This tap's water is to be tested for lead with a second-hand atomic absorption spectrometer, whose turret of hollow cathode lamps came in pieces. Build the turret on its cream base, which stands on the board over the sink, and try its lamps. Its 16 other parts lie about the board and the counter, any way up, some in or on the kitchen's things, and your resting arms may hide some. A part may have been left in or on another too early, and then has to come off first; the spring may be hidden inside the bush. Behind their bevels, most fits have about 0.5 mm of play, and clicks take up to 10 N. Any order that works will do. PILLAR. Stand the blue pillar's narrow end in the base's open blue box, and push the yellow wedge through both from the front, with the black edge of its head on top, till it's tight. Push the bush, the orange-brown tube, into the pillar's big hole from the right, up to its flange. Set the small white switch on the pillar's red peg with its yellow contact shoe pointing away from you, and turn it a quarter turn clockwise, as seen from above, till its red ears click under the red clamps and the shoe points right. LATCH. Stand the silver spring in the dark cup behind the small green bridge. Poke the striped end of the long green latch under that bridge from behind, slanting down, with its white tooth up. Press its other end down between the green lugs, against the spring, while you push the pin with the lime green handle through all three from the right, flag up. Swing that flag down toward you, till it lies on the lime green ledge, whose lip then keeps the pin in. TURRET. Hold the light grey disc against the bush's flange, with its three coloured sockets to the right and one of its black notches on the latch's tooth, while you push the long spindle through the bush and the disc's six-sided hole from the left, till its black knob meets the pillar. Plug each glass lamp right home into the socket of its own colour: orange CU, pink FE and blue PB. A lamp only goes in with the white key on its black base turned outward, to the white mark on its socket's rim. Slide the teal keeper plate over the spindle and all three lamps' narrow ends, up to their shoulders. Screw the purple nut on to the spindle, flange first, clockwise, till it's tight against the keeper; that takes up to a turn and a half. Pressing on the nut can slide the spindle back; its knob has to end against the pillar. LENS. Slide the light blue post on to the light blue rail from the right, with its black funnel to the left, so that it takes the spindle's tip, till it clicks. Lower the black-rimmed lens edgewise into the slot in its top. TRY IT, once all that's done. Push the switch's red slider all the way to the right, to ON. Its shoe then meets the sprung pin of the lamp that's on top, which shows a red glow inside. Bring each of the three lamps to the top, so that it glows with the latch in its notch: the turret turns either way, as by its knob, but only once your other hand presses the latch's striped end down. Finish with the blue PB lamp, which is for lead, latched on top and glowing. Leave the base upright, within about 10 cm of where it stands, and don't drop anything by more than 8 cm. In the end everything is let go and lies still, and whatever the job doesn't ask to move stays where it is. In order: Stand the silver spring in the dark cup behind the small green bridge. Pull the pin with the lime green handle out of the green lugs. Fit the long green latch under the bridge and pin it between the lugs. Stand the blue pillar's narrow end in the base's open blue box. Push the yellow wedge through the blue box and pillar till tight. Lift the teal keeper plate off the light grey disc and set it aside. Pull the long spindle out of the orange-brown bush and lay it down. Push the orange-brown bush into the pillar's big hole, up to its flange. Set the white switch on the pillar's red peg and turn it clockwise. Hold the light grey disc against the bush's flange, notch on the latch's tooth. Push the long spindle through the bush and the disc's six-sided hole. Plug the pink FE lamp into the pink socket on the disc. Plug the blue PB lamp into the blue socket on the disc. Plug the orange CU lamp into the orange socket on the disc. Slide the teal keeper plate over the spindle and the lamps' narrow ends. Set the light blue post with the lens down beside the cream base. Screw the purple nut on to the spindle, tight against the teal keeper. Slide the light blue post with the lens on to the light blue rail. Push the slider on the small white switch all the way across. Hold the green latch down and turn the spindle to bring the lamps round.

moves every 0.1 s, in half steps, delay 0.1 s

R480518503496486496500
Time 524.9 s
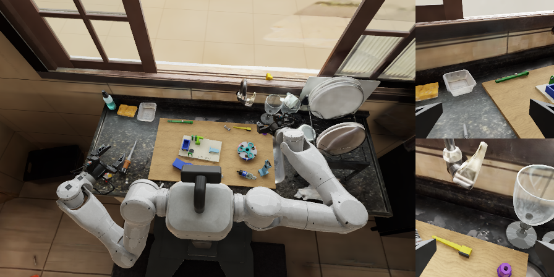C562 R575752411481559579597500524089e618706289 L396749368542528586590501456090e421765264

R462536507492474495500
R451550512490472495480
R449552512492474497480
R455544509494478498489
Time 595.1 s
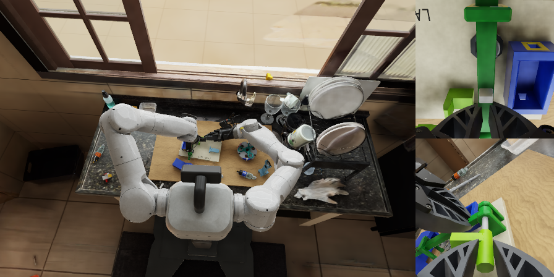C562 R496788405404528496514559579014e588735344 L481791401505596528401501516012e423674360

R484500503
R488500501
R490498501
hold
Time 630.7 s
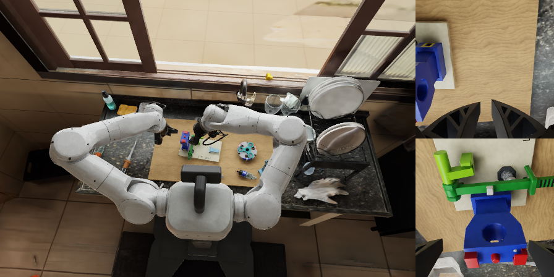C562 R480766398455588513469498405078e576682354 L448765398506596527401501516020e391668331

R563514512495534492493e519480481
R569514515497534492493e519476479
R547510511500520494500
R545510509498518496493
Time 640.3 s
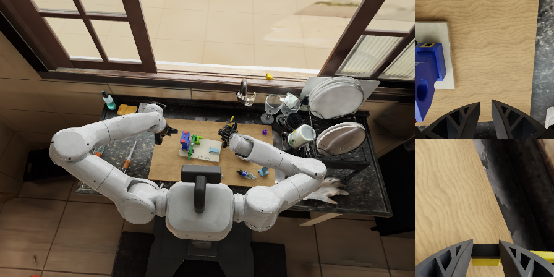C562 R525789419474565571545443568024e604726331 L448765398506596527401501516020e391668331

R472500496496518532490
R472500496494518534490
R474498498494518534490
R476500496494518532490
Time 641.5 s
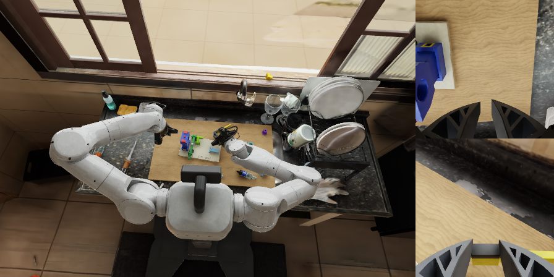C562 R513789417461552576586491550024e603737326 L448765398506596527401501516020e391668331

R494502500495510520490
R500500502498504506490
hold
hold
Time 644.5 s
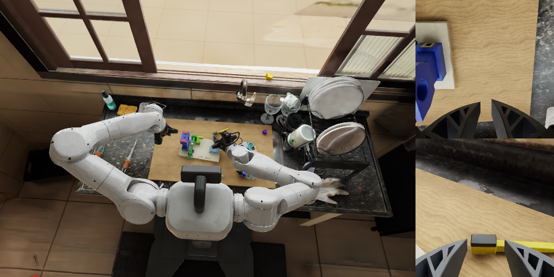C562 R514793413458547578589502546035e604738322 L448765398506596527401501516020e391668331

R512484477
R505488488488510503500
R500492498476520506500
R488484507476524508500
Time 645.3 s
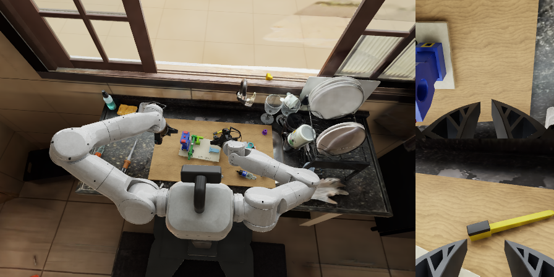C562 R516791410474565571597516521035e601740326 L448765398506596527401501516020e391668331

R485484511480528505500
R485484509480528505500
R487480511480530505500
R485482511482530505500
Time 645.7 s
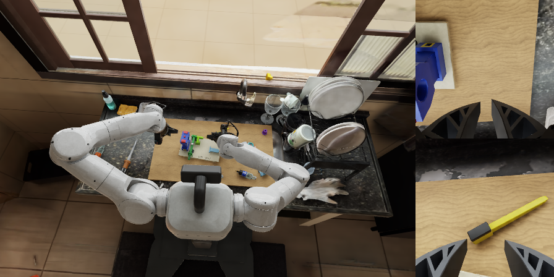C562 R514789411487576564598520496035e592744334 L448765398506596527401501516020e391668331

R485482513484530505500
R485484509484532503500e455486549
R485484509484532503500e456474553
R487484511484532501500
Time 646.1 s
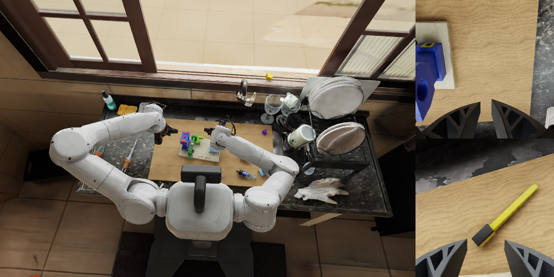C562 R512787412499583555593521470035e583743343 L448765398506596527401501516020e391668331

R489486509484534499500
R493484513488532497500
R495486512490532495500
R497490508494522494500e469426536 L488496501
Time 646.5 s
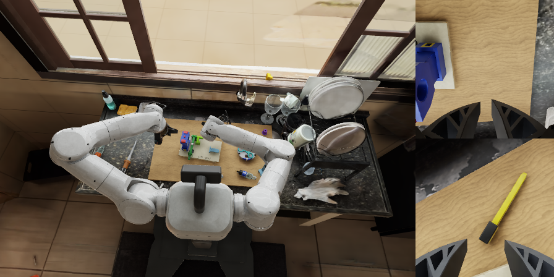C562 R510785413511590543583516446035e577728355 L448765398506596527401501516020e391668331

R499490510498512496500 L478492502
R498496506498508498500 L472488504
R496496502498510498500e485468511 L470488504
R496494502498510498500e483460513 L470488504
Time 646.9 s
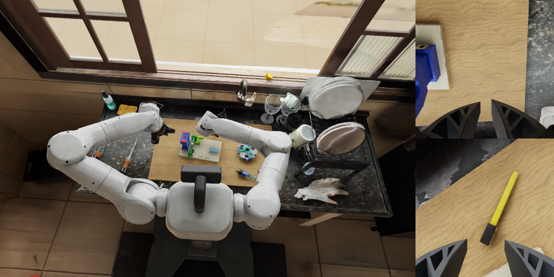C562 R510784413517591538577513437035e572720359 L444764398506596527401501517020e389669328

R499492508500508498500 L470486504
R496494506498508498500 L470486506
R496496502498508500500 L474488506
R496496502498508500500e485462509 L474488504
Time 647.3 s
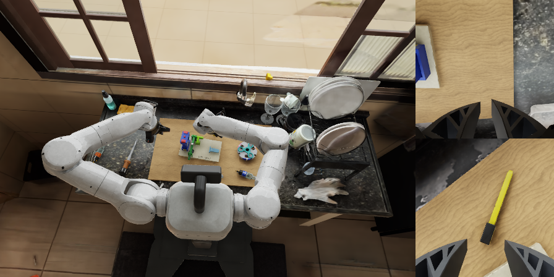C562 R509784414520591536573510432035e569715361 L439761398506596527401501517020e385672324

R496494502498508498500e483452509 L472488504
R501490510502508496500 L470488504
R498496504500508498500 L470488504
R498496502498510498500 L470488504
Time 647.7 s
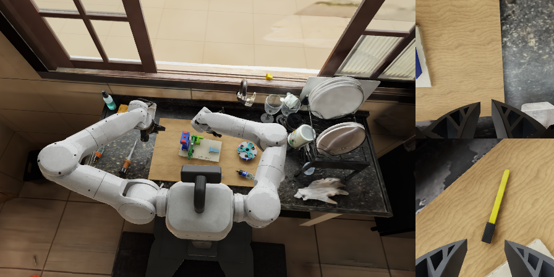C562 R509783414523592533568509428035e566709363 L434759398506596527401501517020e383674321

R496496502498510498500e478470506 L470486504
R496496502498510500500e478466506 L472486504
R499492508500508498500 L474488506
R498494506500508498500 L474490504e497498484
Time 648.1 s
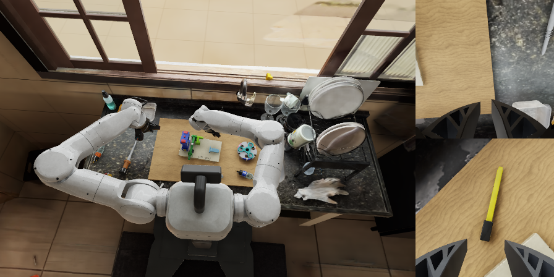C562 R509783414526592529563507423035e563706363 L428757399506596527401501517020e380677317

R496496502498508498500 L474490504e499494482
R498496500498508498500 L474486504
R498496502500506498500 L478488504
R498496502500506498500 L480492503
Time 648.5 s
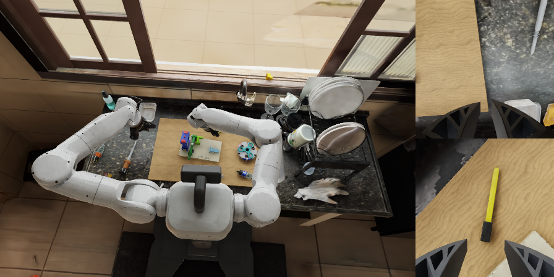C562 R509783414529592526559505419035e560705364 L423755399505596527401501517020e379677314

R498498502500506498500 L482492503e501490488
R496496502500504500500 L484492503e505482490
R498496500498504500500e488488501 L482490503
R498496500498504500500e488488501 L484492503
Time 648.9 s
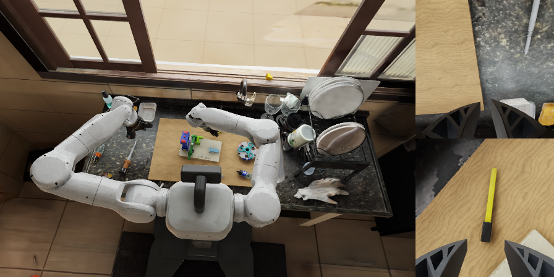C562 R508782414530592524556503417035e559705364 L420754399506596527401501516020e379676313

R498496506502504498500 L488494503
R498498504 L490496501e509478491
R498498500498504500500 L492496501e514470493
L486494501
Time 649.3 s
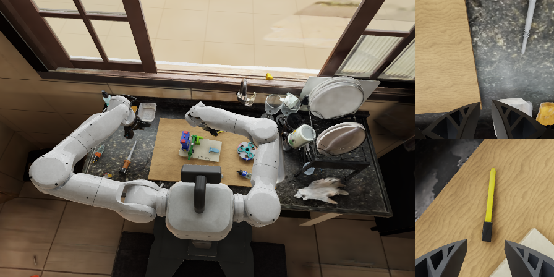C562 R508782415532592524554503416035e557704365 L418753399506596527401502517020e380674311

R498500498498504500500 L490494503
L492496503e512478495
L494498502e516470495
R502500502500504498500 L492496501
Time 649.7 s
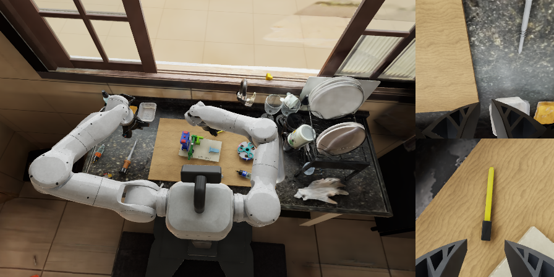C562 R508782414532592523553503415035e556704365 L417753400506596527401502517020e381671311

R502504502500506498500 L496498500
R502506502498506498500
R502508502498506498500 Le522464498
R502510500498506498500 Le528456500
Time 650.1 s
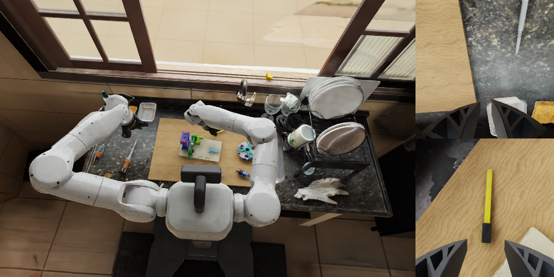C562 R508782415533592521550502413035e555704365 L416753400506596527401502516020e383669311

R502510498498506498500 L492498499
R502510500498506498500
R502508500498506498500 Le524468500
R502506498 Le526466500
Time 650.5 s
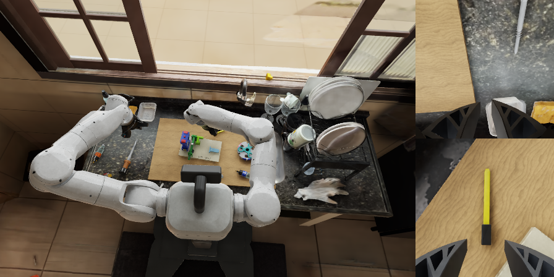C562 R509784415535592519547501412035e553704365 L416753400506596527401502516020e386664311

L494498498
hold
hold
Re490472499
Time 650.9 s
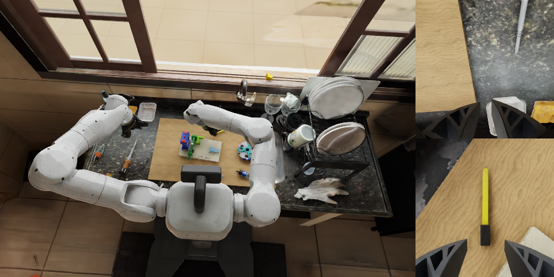C562 R509784415536592518546500411035e553704365 L416752400506596527401501516020e388661311

Re488466499
R505494508
hold
hold
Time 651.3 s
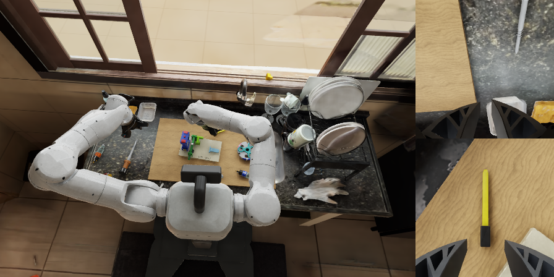C562 R509784415536591519546500411035e551701365 L416752400506596527401501516020e388661311

hold
hold
hold
hold
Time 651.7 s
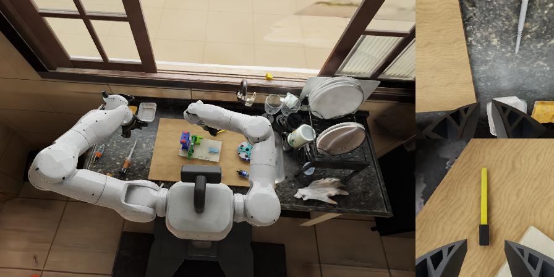C562 R509784415536592518546500411035e551700365 L416752400506596527401501516020e389661311

hold
hold
hold
R506522506
R513538509
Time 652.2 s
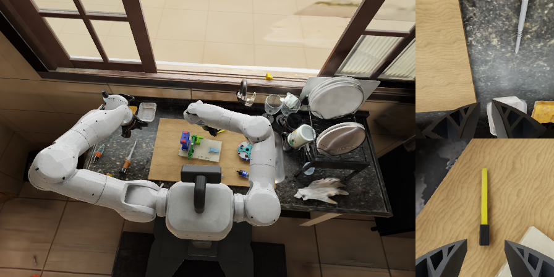C562 R509785415536592518546500411035e551701365 L416752400506596527401501516020e389661311

R514544505500500500500
R512532503e518546501
R510526503e518546499
R506526498
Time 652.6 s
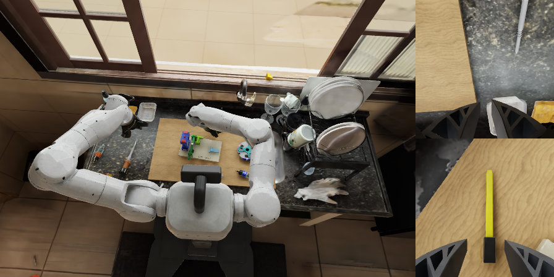C562 R511791417536591520546501411035e552706365 L416752400506596527401501516020e389661311

R506518500
R504510500
R504510500
R506514502e508520497
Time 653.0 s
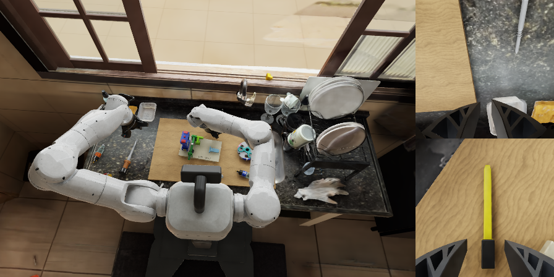C562 R512794417535592519546501411035e553710365 L416752400506596527401501516020e389661311

R508516501e508522497
R506518498
R504512500
R504506500500500500466
